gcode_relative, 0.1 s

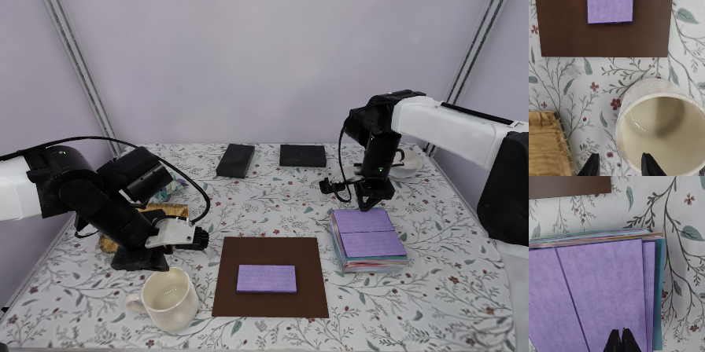R 374 -232 107, -8 2 -100, 100 -3 -8, 0. L 206 185 129, 14 -22 -96, -99 -3 -13, 28. Camera -81 -20 578, 77 4 -64, 4 -100 -1

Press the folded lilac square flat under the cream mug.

T1 G91 G1 X2.2 Y-1.9 Z-0.5 A-0.6 B0.3 C0.4 S0.0
T2 G91 G1 X0.1 Y-0.3 Z0.4 A0.0 B0.0 C0.0 S29.2
